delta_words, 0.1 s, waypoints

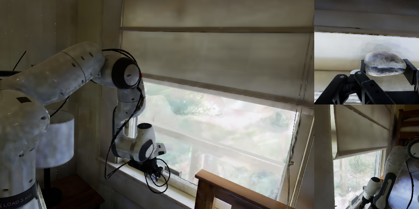R 32 643 1024, 18 94 29, -85 0 53, 59. Camera 560, 2 22 97, 100 -9 0

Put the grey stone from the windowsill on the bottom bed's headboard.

R up 71 near 30 tipaway 0 close 40
